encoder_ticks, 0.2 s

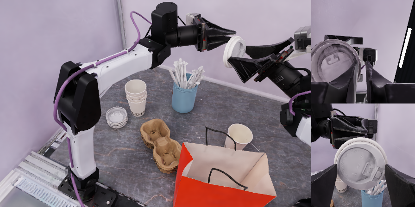R joints 18 100 76 53 -46 23, 418 -24 410, 34 87 35, 94 -35 -2, 77. L joints -17 104 96 15 44 -104, 439 22 444, 48 -87 10, 9 16 98, 13. Camera -119 -2 733, 61 27 -74, 41 -91 0
2255,3190,2918,2654,1525,2310,77,1854,3234,3142,2224,2548,866,13

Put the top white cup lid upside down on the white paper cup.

2240,3171,2897,2665,1513,2319,74,1871,3234,3132,2233,2563,864,14
